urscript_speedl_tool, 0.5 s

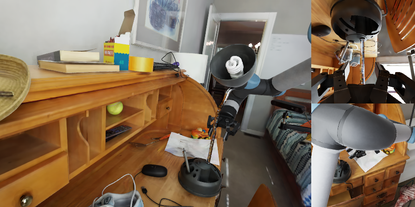R 288 285 648, -49 50 -71, 83 0 -57, 50. Camera 645, 2 26 97, 100 -10 0

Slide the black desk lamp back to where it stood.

halt
